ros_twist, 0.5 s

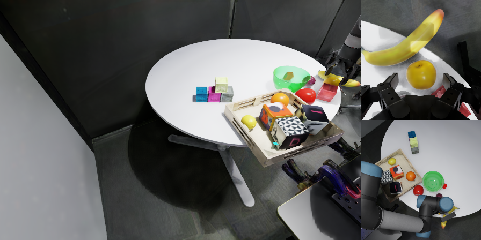R 489 -360 52, 0 0 -100, -97 26 0, 80. Camera 126 542 548, 66 -23 -71, -41 -91 -8

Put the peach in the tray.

twist: {linear: {x: 0.000, y: 0.001, z: 0.002}, angular: {x: 0.00, y: 0.00, z: 0.00}}
gripper: {position: 0.080}
